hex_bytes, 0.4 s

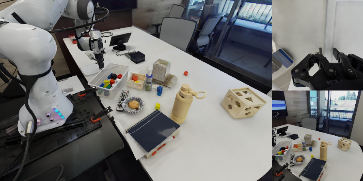R -334 655 1059, -3 100 -4, -54 2 84, 40. Camera 684, 0 66 75, 100 0 0

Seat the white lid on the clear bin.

7FC7FE8027FB7FD8008AB
